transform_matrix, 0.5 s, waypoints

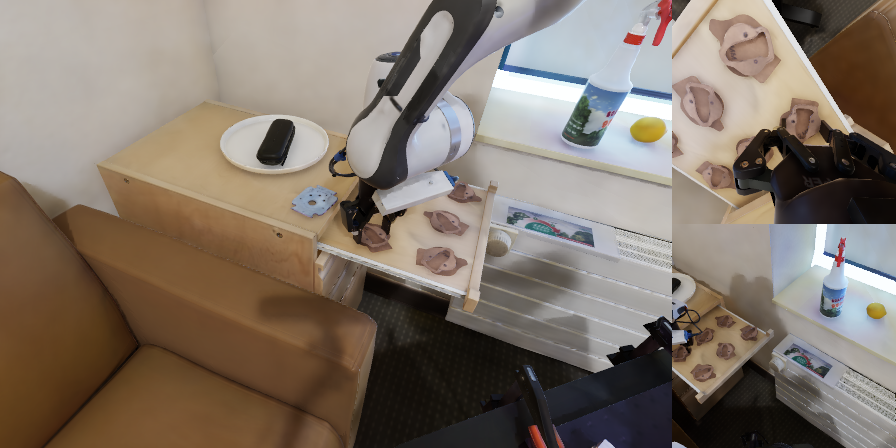R 542 206 -28, -1 1 -100, -20 98 2, 62. Camera 45 432 492, 70 -21 -68, -24 -97 5
matrix: -0.979 -0.204 -0.011 0.542 -0.204 0.979 0.014 0.206 0.008 0.016 -1.000 -0.028; gripper: 0.062

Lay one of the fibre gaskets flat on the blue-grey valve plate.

matrix: -0.849 -0.529 -0.024 0.567 -0.529 0.849 0.010 0.229 0.015 0.021 -1.000 0.030; gripper: 0.045
